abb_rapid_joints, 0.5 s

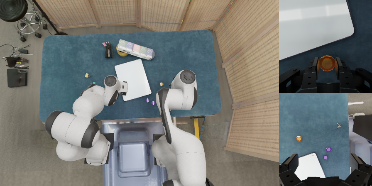R joints -1 -40 0 -153 1 112 46, 329 -252 308, -2 1 -100, -100 3 2, 85. L joints -10 4 -10 -157 0 162 28, 372 117 60, 0 -1 -100, -100 3 0, 27. Camera 101 -50 1427, 19 0 -98, 3 -100 0
T_ROB_R: MoveAbsJ [-0.8,-40.4,0.0,-152.8,0.7,111.6,45.6], vmax, fine, tool0;
T_ROB_R: g_MoveTo 84.9;
T_ROB_L: MoveAbsJ [-9.8,3.5,-9.6,-157.4,-0.2,161.5,27.6], vmax, fine, tool0;
T_ROB_L: g_MoveTo 26.6;

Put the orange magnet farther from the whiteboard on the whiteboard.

T_ROB_L: MoveAbsJ [-14.8,10.8,-9.6,-149.1,5.2,159.5,17.4], vmax, fine, tool0;
T_ROB_L: g_MoveTo 0.0;
